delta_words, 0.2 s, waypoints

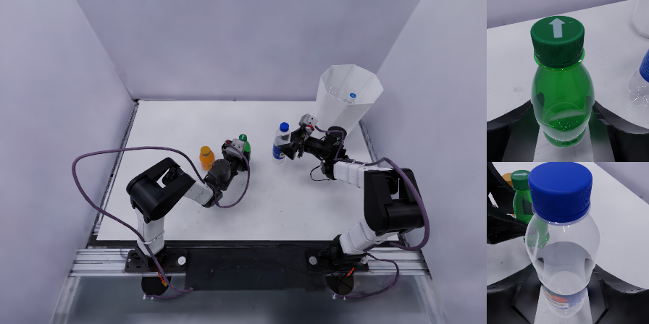R 141 685 498, -88 11 47, 47 -1 88, 48. L -4 743 500, 41 4 91, 91 -2 -41, 50. Camera 854, 0 86 51, 100 0 0

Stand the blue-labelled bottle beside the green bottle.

R right 2 down 7 away 4 tipnear 1 tipleft 1 close 42 L left 3 down 9 tipleft 1 close 42
